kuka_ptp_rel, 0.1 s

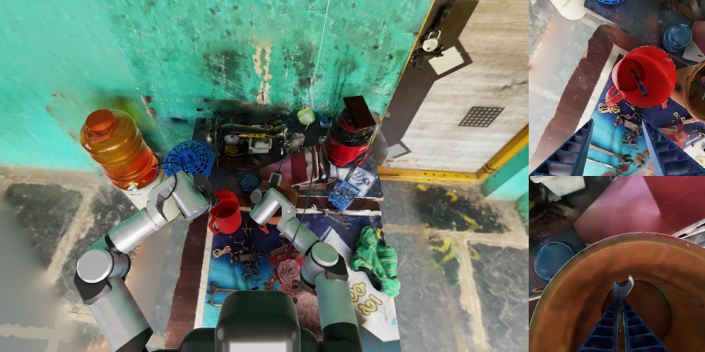R joints -81 -16 57 -42 -40 62 -24, 624 -69 105, 59 -7 -80, -26 -96 -11, 9. L joints -99 62 -69 -89 89 88 13, 484 172 293, 31 3 -95, 39 -91 10, 59. Camera 33 -45 1310, 50 1 -87, -1 -100 -1

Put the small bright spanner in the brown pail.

R: PTP_REL {A1 0.31, A2 -0.09, A3 0.33, A4 -0.61, A5 0.69, A6 -0.05, A7 0.58}
R: GRIP(22.2)
L: GRIP(59.5)
